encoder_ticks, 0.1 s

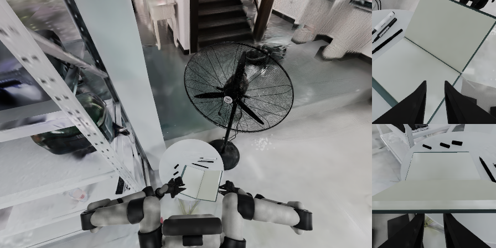R joints -19 90 -68 -111 32 -39 -27, 271 -185 81, 31 86 -40, 94 -34 -2, 24. L joints -30 78 -72 -133 27 2 -15, 285 41 111, 23 -80 -55, -96 -28 1, 23. Camera -73 2 1182, 64 1 -77, -3 -100 -3
1831,3067,1273,791,2416,1609,1740,24,1710,2933,1228,540,2356,2067,1882,23

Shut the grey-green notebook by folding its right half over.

1745,3101,1251,662,2424,1737,1770,24,1688,2925,1202,554,2364,2058,1887,24
